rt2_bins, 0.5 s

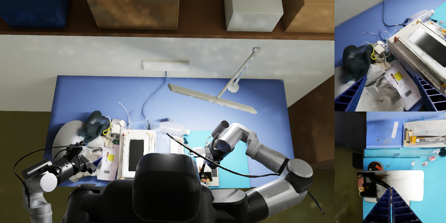R 209 -208 99, -24 31 -92, 97 8 -23, 4. L 234 309 200, 56 -47 -68, -64 -77 0, 94. Camera 50 -23 1340, 32 0 -95, 2 -100 0

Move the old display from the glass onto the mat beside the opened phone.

0 125 30 110 105 120 112 255 128 128 128 128 128 128 27
